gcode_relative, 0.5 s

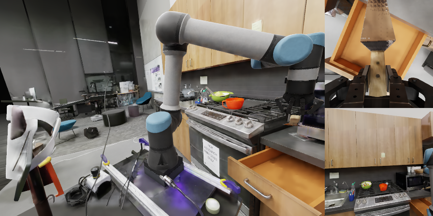R 340 -437 346, 9 4 -100, 0 -100 -4, 21. Camera -378 -419 551, 68 70 -21, 69 -71 -10

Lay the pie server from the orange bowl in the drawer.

G91 G1 X-127.3 Y26.0 Z-49.5 A-1.5 B-1.9 C0.8 S0.4
